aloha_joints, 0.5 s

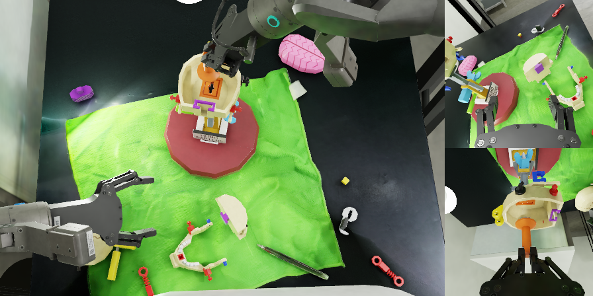R joints 108 31 -108 -98 -94 -47 -20, 429 27 281, 13 50 -86, -97 23 -1, 7. L joints -72 84 122 -117 -15 -31 -12, 255 126 148, 21 -88 -42, -89 0 -45, 72. Camera 105 19 891, 30 -1 -95, -3 -100 0
[-1.250, 1.469, 2.130, -2.034, -0.258, -0.536, -0.204, 0.99, 1.888, 0.542, -1.879, -1.714, -1.633, -0.820, -0.343, 0.10]

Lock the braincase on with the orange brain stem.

[-1.245, 1.456, 2.141, -2.041, -0.367, -0.477, -0.273, 1.00, 1.858, 0.539, -1.897, -1.721, -1.647, -0.799, -0.320, 0.00]
